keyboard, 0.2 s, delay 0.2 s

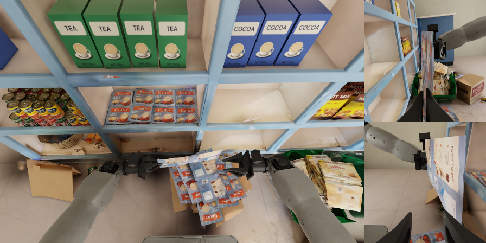R 183 683 252, -100 -1 -1, -1 -1 100, 35. L -66 677 258, 98 -16 9, 10 10 -99, 3. Base. Camera 833, 1 83 56, 100 -2 0

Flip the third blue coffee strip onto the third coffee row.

R> a1 f30 w5 k6 e8 l8 L> a2 f4 s3 i8 q8 j3 x2
